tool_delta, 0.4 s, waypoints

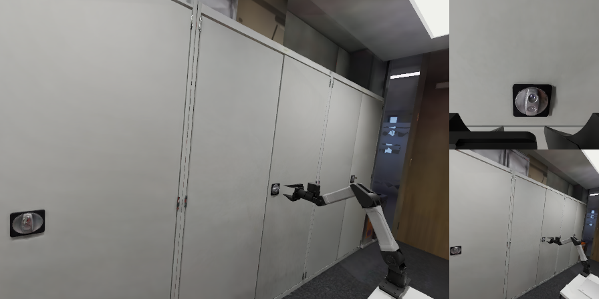R 464 359 1311, -56 1 83, 2 100 0, 62. Camera 619, 1 8 100, 100 -10 0

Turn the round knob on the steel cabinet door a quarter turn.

R497514504498500501499
